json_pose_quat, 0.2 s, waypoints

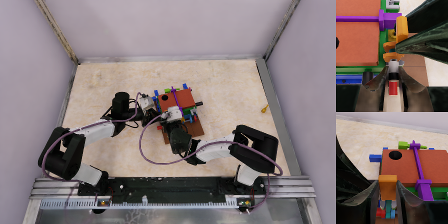R 280 9 168, 97 25 -1, 25 -97 1, 23. L 282 43 126, 21 -94 -26, -97 -24 6, 15. Camera -159 -17 945, 49 3 -87, 0 -100 -3
{"right": {"position": [0.280, 0.009, 0.168], "rotation": [0.084, -0.706, -0.093, -0.697], "gripper": 0.023}, "left": {"position": [0.282, 0.043, 0.126], "rotation": [0.396, 0.634, -0.475, 0.464], "gripper": 0.015}}

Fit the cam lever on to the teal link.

{"right": {"gripper": 0.000}, "left": {"position": [0.284, 0.039, 0.126], "rotation": [0.393, 0.635, -0.475, 0.465], "gripper": 0.000}}
